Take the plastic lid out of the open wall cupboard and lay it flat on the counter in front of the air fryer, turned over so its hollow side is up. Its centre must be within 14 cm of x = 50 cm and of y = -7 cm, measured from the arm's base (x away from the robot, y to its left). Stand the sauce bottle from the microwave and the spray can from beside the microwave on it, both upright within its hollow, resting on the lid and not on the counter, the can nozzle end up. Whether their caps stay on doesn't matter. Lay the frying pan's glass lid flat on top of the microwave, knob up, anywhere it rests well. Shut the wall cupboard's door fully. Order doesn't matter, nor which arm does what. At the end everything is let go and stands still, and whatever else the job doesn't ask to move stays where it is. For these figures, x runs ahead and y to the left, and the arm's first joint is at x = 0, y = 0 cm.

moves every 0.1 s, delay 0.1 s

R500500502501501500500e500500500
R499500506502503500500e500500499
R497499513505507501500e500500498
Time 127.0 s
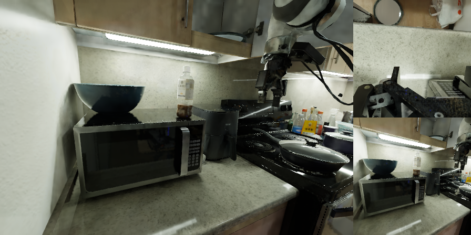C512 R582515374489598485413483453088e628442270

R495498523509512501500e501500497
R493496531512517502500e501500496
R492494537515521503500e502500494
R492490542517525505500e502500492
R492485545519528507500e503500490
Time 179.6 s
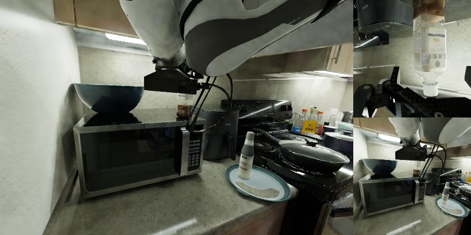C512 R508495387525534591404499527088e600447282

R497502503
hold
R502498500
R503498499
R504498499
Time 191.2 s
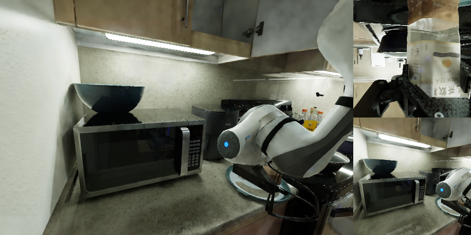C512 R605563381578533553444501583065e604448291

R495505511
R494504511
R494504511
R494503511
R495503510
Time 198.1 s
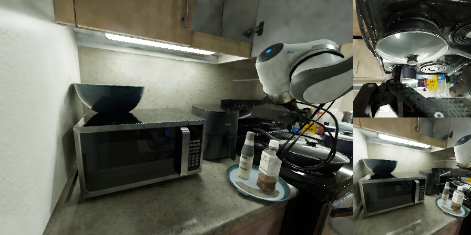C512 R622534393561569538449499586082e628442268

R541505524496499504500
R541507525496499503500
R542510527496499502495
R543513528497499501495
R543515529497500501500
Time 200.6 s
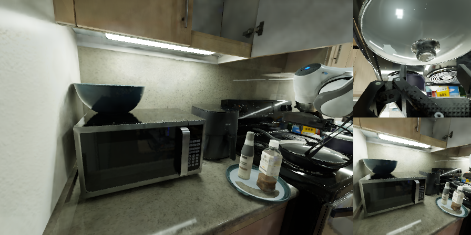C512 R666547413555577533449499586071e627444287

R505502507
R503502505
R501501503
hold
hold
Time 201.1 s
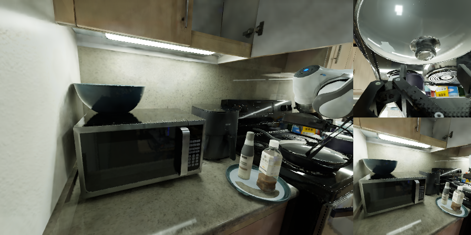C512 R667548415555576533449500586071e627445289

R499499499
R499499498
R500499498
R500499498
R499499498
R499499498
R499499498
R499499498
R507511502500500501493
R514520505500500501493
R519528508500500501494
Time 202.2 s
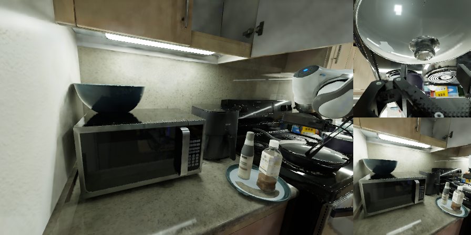C512 R668549415555577534448500586064e627445291

R520532509
R515525509
R513520511
R511515513
R511513513
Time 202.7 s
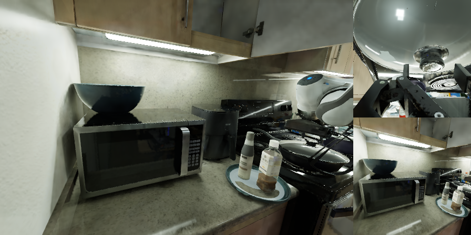C512 R673557416554578532448500586064e627447296

R511512512
R511512510
R510512510
R510511509
R509511509
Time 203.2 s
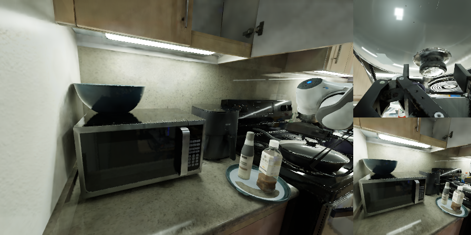C512 R675560417554578532448500585064e626448300

R508509509
R506507508
R505505507
R504503506
R504503506
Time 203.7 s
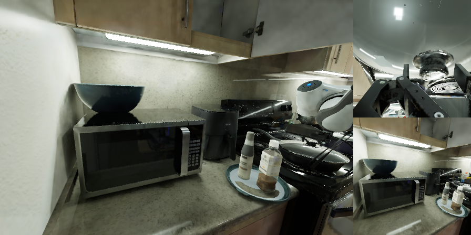C512 R676562418554578532448501585064e626449302

R504503505
R503503504
R502503503
R500501502
hold
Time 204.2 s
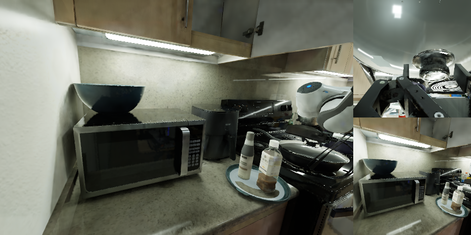C512 R678563420555577533448500586064e626450304

R498499501
R498499500
hold
hold
hold
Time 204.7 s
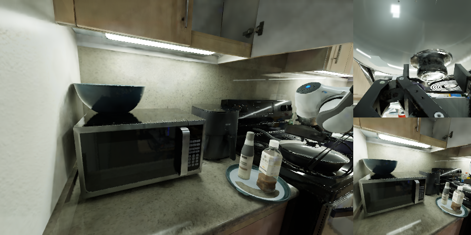C512 R677563420555577534448499586064e626450304

hold
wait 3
R500500498499501500460
R500500498499501500460
R500500498499501500460
R500500498499501500460
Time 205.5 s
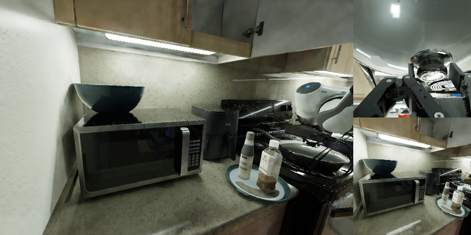C512 R677563420555577534448499586047e626450304

R500500498499501500460
R500500498499501500460
R500500498499501500460
R500500498500500500460
hold
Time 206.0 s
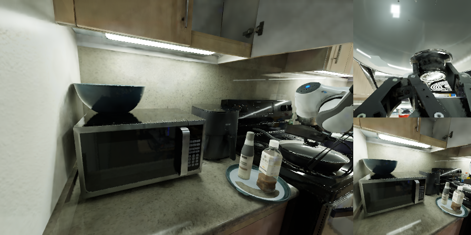C512 R677563420555577533449500586041e626450303

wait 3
R500482498
R499464498
R491443495
R481423494500497500490
R482432495501496500490
R473429492502494500490
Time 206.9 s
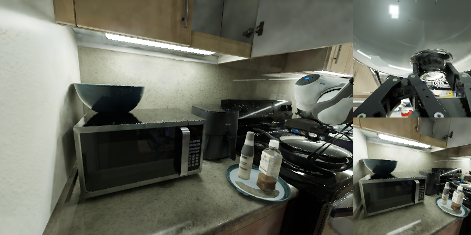C512 R674550419555577531450501586041e626447296

R467431487502493500490
R457433485501492500490
R448433484501491500490
R447444487501491501490
R449454489501491501490
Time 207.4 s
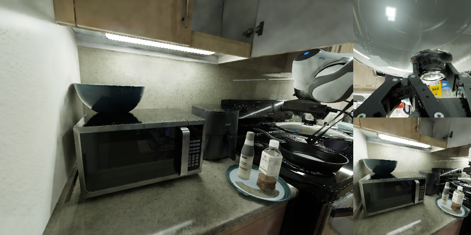C512 R659531415553577535444501583041e628443281

R454464492501491500490
R455472494501491500490
R455476497502491500490
R454477498502491500490
R453477499502491500490
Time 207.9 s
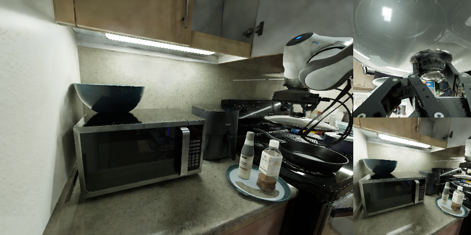C512 R643525412550578539437501578041e628443274

R453476499502491500490
R453476499502491500490
R453476499502491500490
R452476499502492500490
R453476500503492500490
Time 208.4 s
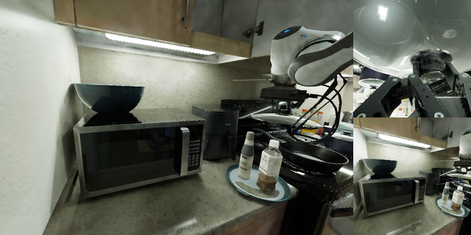C512 R622523410545578544429501571041e627442272

R452475501503492500490
R452474503503492500490
R452473503503493500490
R452473505503493500490
R451474506503493500490
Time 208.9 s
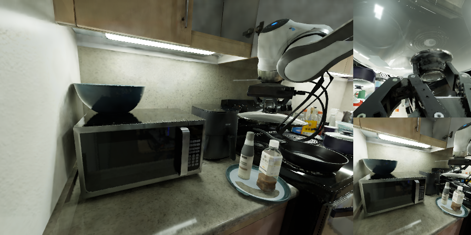C512 R606521408541578547423502564041e626442271

R451475507503493500490
R450477509503493500490
R449479511502493500490
R448480512502493500490
R447481514502493500490
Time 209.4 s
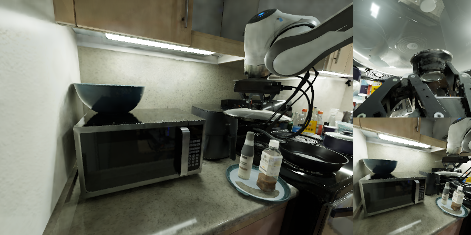C512 R587518407536578552417501556041e623442272

R446482515502493500490
R446482515502493501490
R446483515502493501490
R446483516502494501490
R446484516502494500490
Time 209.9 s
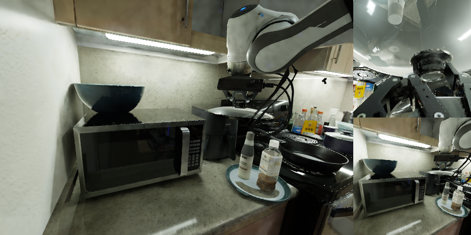C512 R569516407531578555412501548041e618443277

R445484517502494500490
R444485517502493501490
R444486518502494501490
R445487518502494501490
R444487519502494501490
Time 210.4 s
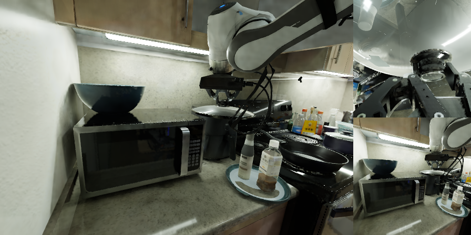C512 R550516409527577557409501541041e612445284

R444487519502494501490
R444488520502494501490
R444488520502493501490
R444488521501493501490
R444488521501493500490
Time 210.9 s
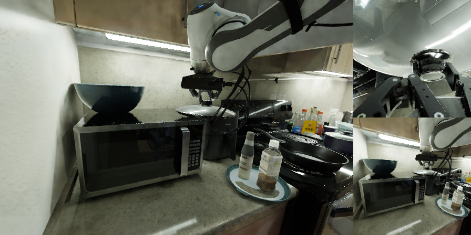C512 R532517411522578559406500534041e604448291

R444488522501493500490
R443489522502493500490
R442489522502493501490
R445489521502493501490
R450488521502494500490
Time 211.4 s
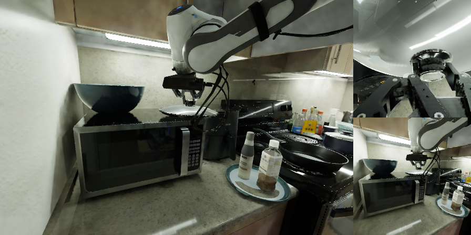C512 R515518413518578560404500528041e596453297

R458488520502495500490
R465487519502495500490
R470486518502496500490
R475486517502496500490
R478485516502497501490
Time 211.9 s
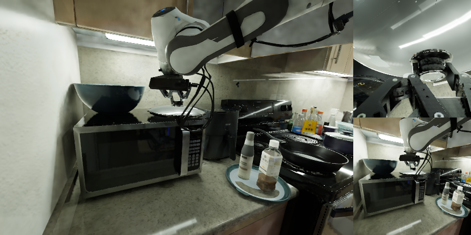C512 R502519415515578561403500523041e588459303

R481486515503497501490
R483486514502497501490
R484486513502497500490
R486486512502497500490
R487486512502497500490
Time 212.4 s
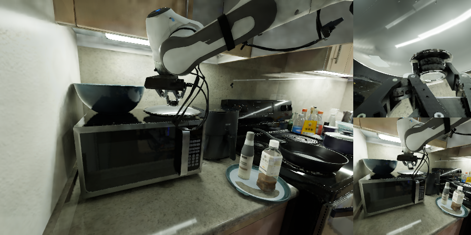C512 R498519417514578561402500521041e586461305

R488487511502498501490
R490487511502498501490
R492487511502498501490
R493486511502498501490
R494486510502498501490
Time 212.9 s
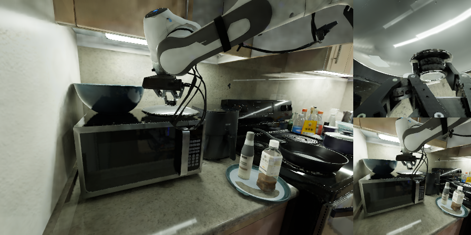C512 R496519417513578561402500521041e584462306

R494486510
R494486510
R495488509
R497492507
R499497505
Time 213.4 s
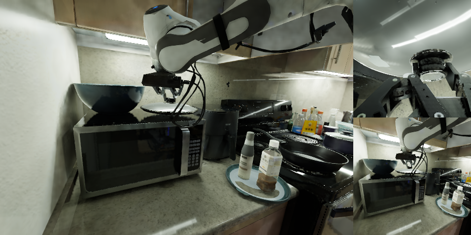C512 R495516419511577563402499519041e584463306

R501501503
R501502501
hold
hold
hold
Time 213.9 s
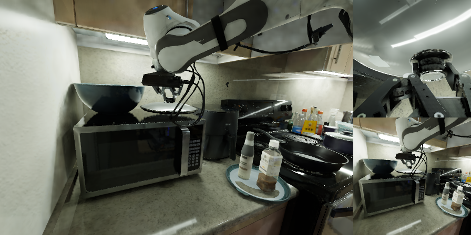C512 R495516420511577562402499519041e584464307

hold
R501498500
R502498500
R502498500
hold
hold
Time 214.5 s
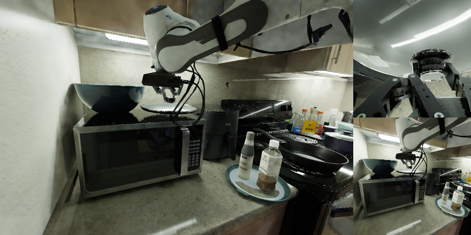C512 R495516420511577563402499519041e584464307

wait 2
R499505499
R498510499
R497514499
R496516499
R494517500501501500490
R493517501
R493514501
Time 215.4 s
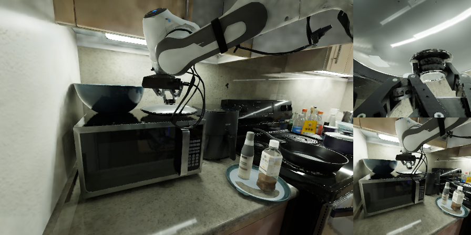C512 R495518419512577562402501519041e583464307

R493514501
R493514500
R493512500
R493510500
R493508500
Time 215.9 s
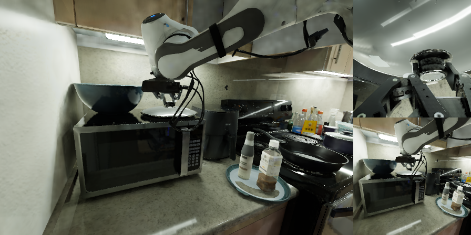C512 R495521420514577562402502519041e583465308

R493507501
R495506501
R497504501
R500502501
R500502501
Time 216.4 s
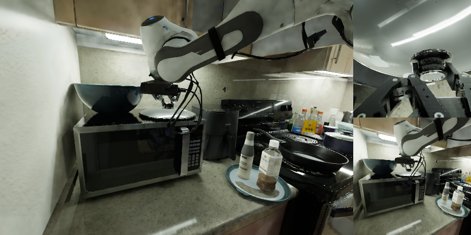C512 R493523420512576563402500519041e582465308

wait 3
R500502500
R500502499
R500502499
R500502499
R500502499
R500502499499500500526
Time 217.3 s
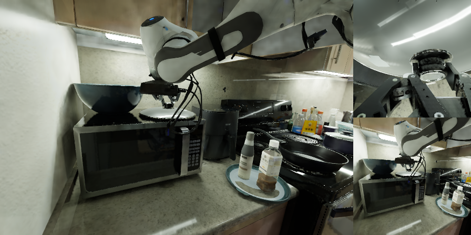C512 R493523420512576564402499520041e582465308

R500502499499500500526
R500502499499500500526
R501502499499500500519
R501502499499500500510
R501502499
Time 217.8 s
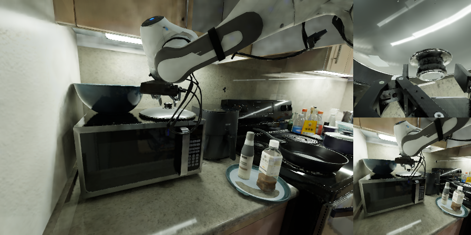C512 R493523420512576564402499519066e582465308

R501502499
R501502499
R501502499
hold
hold
hold
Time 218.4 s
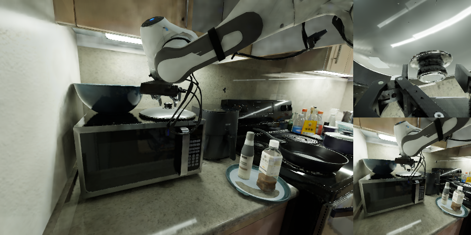C512 R493523420512577563402499520066e582465307

hold
R499484490
R497468480
R506452469497497499495
R516441460495496498495
R532448463492493496488
R544460468490492495492
R552474474488491494494
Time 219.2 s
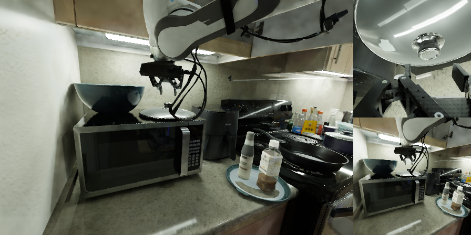C512 R494508412508579560401498515056e587459302

R556484478487491494492
R556487479487490494492
R554488478488489494493
R553487476488489494492
R553486475488489494492
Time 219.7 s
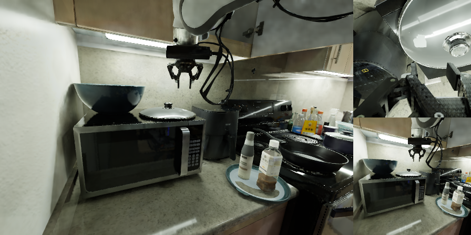C512 R512500407504587549400502504044e599451295

R552486475488489494493
R552485475489488494494
R552485475490488494494
R552486476491488494495
R552486475492487494495
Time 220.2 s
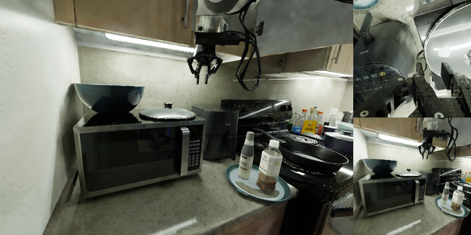C512 R531495401502593536401506490030e609446287

R551487474493487494495
R551487473493486494495
R550487471495486493500
R550487471496486493500
R549487470496485493500
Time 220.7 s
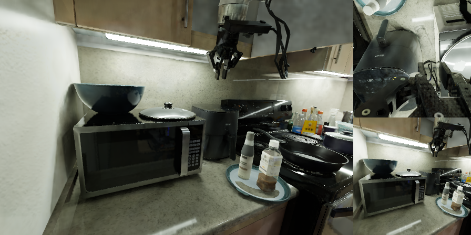C512 R548489394502595531404511474025e617443278

R549487469497485494500
R549487469498485494500
R549488469499484494500
R548488468501484493500
R548488467502484493500
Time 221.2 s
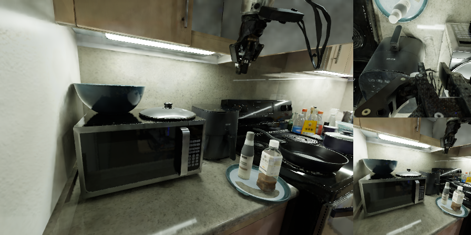C512 R564485386503595530411516457025e625443266

R548489467502484493500
R549488468503484493495
R551488469504484492495
R551488471505484491500
R551487472505484490500
